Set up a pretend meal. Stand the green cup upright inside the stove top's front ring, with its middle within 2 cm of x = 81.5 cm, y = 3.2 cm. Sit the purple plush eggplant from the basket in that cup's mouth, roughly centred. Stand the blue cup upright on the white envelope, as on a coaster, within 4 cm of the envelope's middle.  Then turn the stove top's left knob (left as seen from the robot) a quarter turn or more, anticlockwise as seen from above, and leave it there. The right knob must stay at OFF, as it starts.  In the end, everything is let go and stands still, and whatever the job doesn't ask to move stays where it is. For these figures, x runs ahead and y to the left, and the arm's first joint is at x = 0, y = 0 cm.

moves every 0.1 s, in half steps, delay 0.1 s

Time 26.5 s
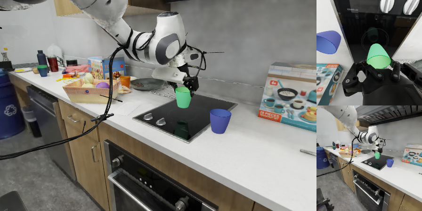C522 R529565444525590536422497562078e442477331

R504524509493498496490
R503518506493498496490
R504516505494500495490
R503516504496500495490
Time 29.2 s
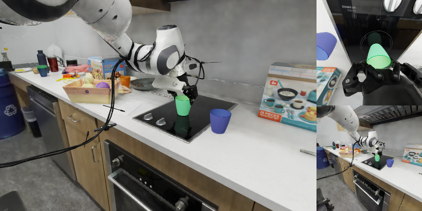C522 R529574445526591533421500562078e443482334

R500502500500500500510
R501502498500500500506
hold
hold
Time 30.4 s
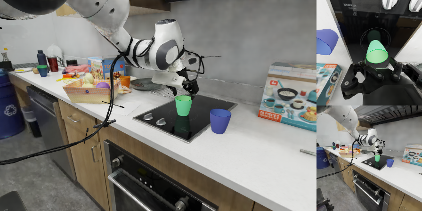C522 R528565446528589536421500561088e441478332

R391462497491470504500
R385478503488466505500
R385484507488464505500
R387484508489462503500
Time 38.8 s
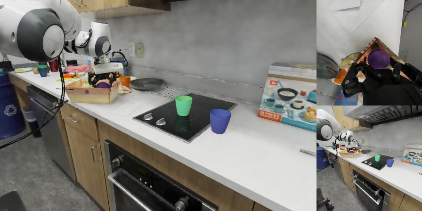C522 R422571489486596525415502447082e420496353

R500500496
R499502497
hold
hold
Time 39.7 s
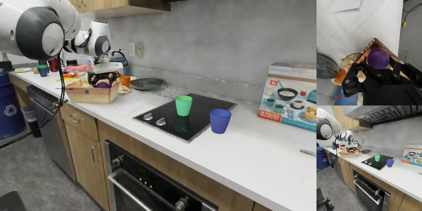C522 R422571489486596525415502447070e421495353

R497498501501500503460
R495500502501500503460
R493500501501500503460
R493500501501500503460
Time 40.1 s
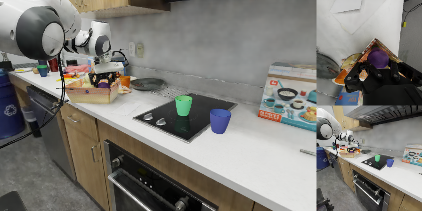C522 R423571489486596525415501447063e421495353

R496500500
hold
hold
R498476499
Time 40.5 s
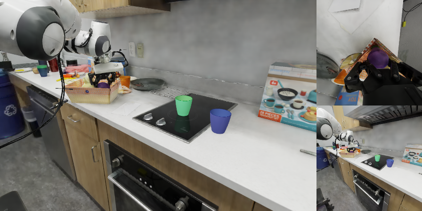C522 R422571489485596525415501447063e421494353

R497454496503500499490
R499428493
R499408488504500500490
R506402480504500500490
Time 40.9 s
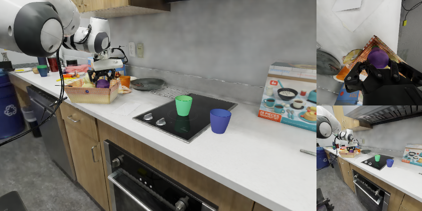C522 R422563489486595528415503447063e421491351

R511402474
R530416464500506500490
R547430457498514499490
R566456451496522500490
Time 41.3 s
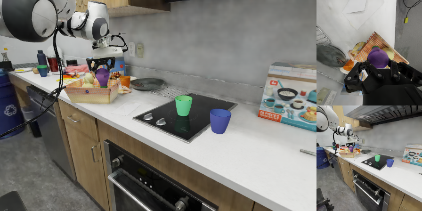C522 R425549488487594532414505450063e422484347

R579474449495526502490
R585490450495528502490
R590498453496530500490
R590500457498530499490
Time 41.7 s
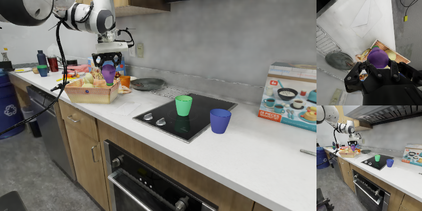C522 R438546481490594532408503462063e425478342

R589500459498530499490
R587498460498530499490
R589496461498530499490
R588494463498530499490
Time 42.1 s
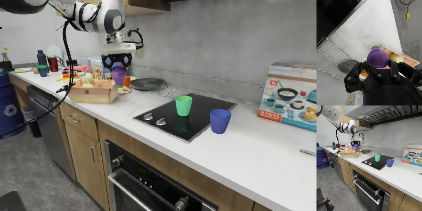C522 R452547475494595532403502476063e427475338

R587492464500528500490
R586492466500528500490
R586492466500528500490
R586494466500530500490
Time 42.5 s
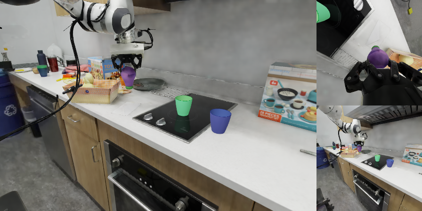C522 R465547469499595532400502491063e429473335

R585494468500530500490
R585494468500530500490
R587494469500528500490
R586492471500528500490
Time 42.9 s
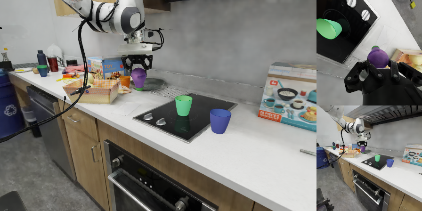C522 R479547463503595531400501506063e432472333

R586492471500528500490
R585492472500528500490
R586492475501528498490
R586490475501528498490
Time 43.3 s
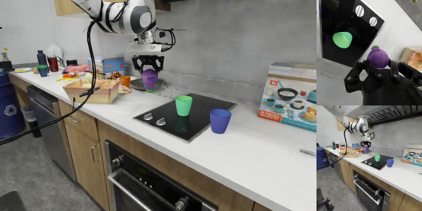C522 R493548457507595529402501521063e434472331

R586490478500528500490
R587490480500528500490
R589490481500528500490
R590492484498528499490
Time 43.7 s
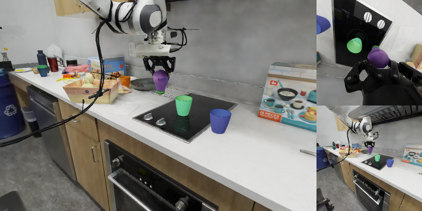C522 R506547450512595528407501536063e436472330

R588496488497526501490
R562498499497518501490
R555500502497516501490
R548500503497514501490
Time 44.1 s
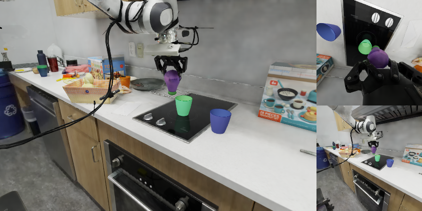C522 R517547446515595527412501547063e439474330

R546498502496514503490
R542498502496512503490
R538498504496510503490
R530498507497508501490
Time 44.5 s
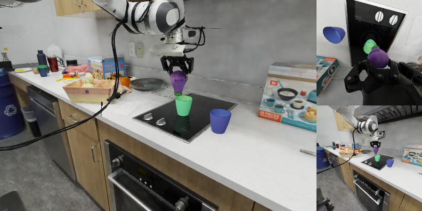C522 R523547444517595526415501553063e441475330

R525498509497506501490
R522498509497506501490
R519498510496504503490
R520498508495504502490
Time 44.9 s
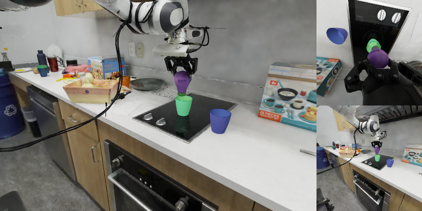C522 R526547443517595525417500556063e442477331

R520498508496504500490
R516500513
R509500514
R506500514
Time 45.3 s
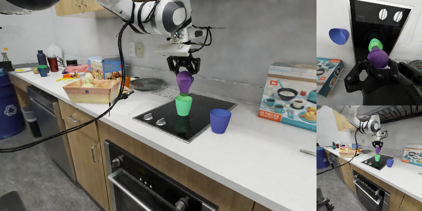C522 R529547442518595524418501558063e443478331

R504498514
R504498514
R504498514
R505494516
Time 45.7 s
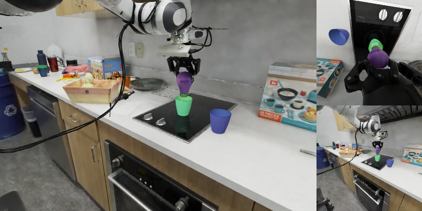C522 R528549442517596523418500558063e443479332

R507486517
R508478515
R506476510
R505480503
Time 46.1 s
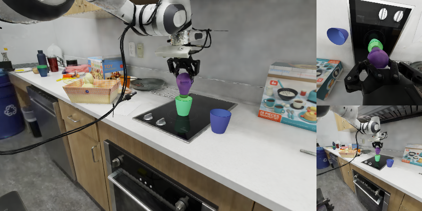C522 R529548444517596523418501557063e444481333

R503490499
R502498496
R500504496
R497504496
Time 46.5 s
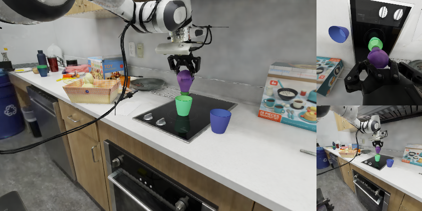C522 R529547444518596523418502557063e444481334

R497504496
R497502496
R497502496
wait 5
R500496500
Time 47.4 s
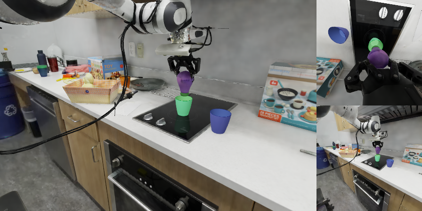C522 R529547444518596523418502557063e444481334

R500496500
R498516499
R495538497
R496560498
R498568499
R499562502
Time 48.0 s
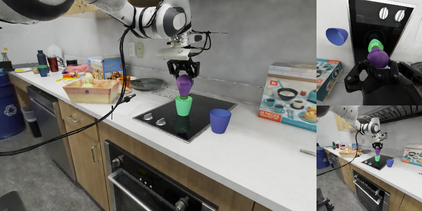C522 R528554443517596522418502557063e444481333

R503552504
R503544506
R507538508
R506532510
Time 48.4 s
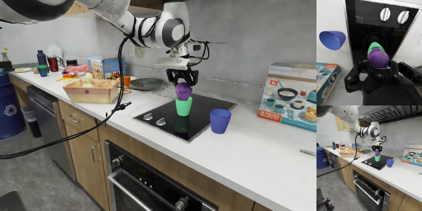C522 R527561442517596522418501557063e444481333

R508530511
R510528512
R510526512
R510526512
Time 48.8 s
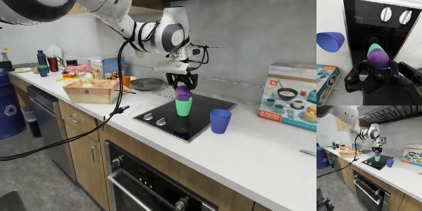C522 R527564442517596522418501557063e444482334

R510524512
R510518512
R510512512
R510508512
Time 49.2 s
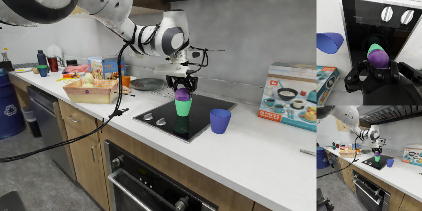C522 R527566442517596522418501557063e444482334

R510508512
R508508511
R507506508
R505502507
